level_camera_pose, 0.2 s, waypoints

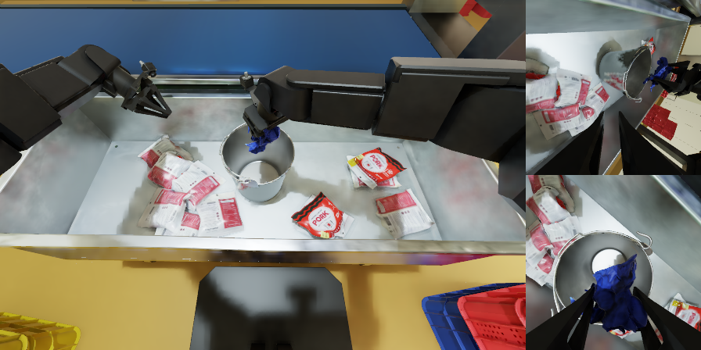R -4 416 386, -19 95 24, 79 0 62, 55. L -274 393 427, 68 71 -15, 70 -70 -13, 20. Base. Camera 682, -1 87 50, 100 1 0
R499604347481595524579500562055 L431598357568571485570430487020 B500500500

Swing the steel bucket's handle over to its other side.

R497608346480595525578500562016
